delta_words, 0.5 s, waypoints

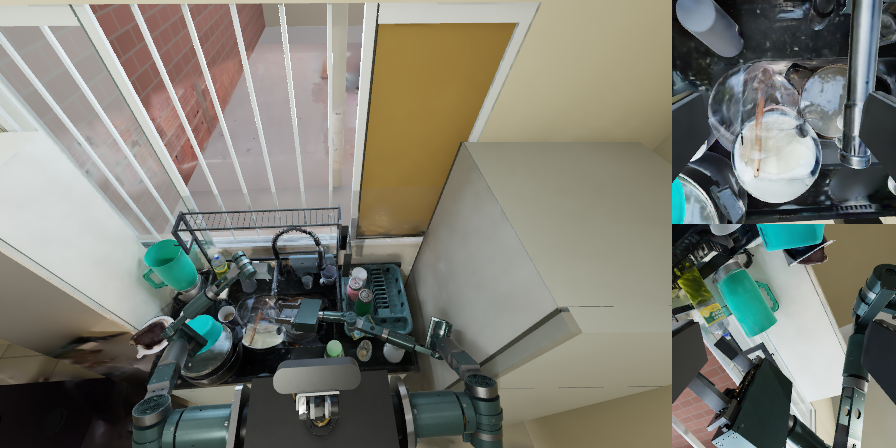R -213 1100 459, -99 7 10, -12 -48 -87, 80. L -333 1086 610, 0 97 25, 100 0 1, 76. Camera 1544, 1 76 65, 100 -1 0

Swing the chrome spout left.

R right 0 L right 24 down 13 away 9 tipaway 0 close 26
